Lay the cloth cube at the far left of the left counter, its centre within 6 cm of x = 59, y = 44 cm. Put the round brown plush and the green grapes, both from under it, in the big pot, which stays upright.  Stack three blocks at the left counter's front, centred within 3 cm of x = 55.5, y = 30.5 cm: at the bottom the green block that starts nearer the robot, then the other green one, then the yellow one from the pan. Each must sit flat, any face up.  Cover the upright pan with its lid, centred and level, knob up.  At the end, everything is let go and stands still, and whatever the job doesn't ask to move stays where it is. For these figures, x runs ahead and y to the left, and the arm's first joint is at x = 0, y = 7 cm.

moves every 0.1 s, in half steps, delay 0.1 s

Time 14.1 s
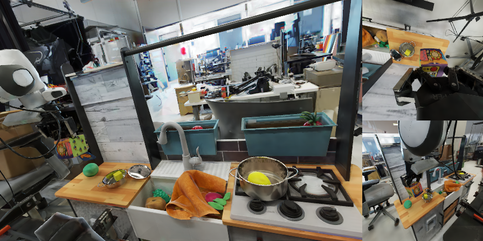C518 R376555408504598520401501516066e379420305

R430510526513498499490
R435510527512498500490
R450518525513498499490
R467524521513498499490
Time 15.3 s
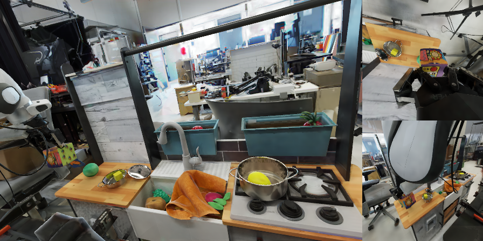C518 R360564411505596528401501514066e370427308

R494502513507500500490
R497498512507500500490
R497498512507500500490
R498496511
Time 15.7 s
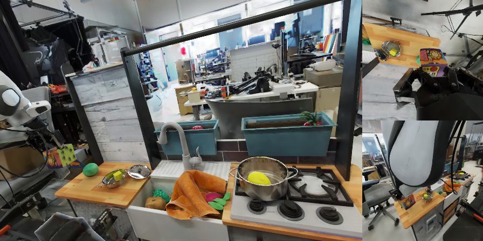C518 R359565411505596528401501514066e369428309

R498498511
R498498506
hold
hold
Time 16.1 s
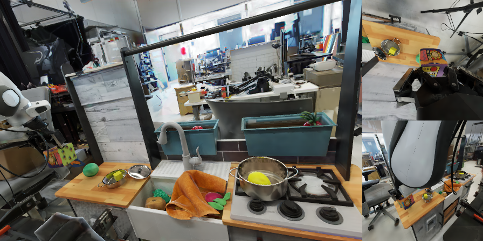C518 R359564412505595531401500514066e369428309

hold
hold
hold
R501494498497486501490
R501488496497470501490
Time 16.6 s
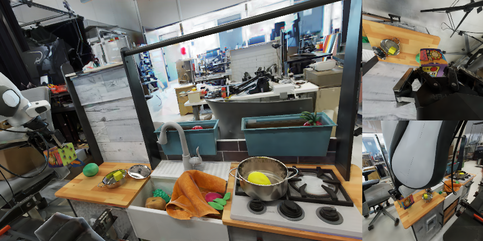C518 R359564412505595531401500514066e369428309

R501480496497458501490
R505472496496450502490
R506468494496448502490
R507466493498448503490
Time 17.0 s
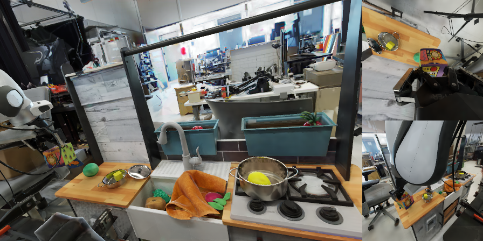C518 R358564413500595531400501496066e374428310

R507484490501448503490
R504502486503448502490
R504516483505446503490
R504528486507446504490
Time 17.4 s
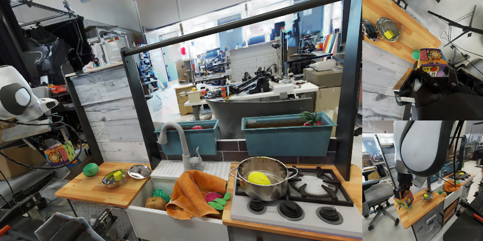C518 R359563413492595530404501471066e384428311

R503536492508452505490
R504538498510456507490
R500550500511466509490
R496558502511472509490
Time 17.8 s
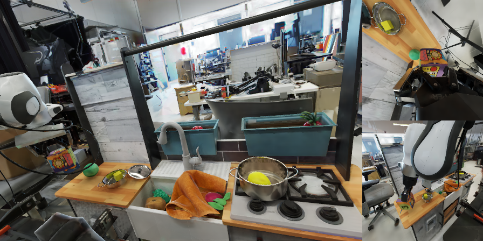C518 R360569411484594530413501450066e393432314

R494568506511480509490
R493572510509484508490
R492550516508490505490
R494542520507494504490
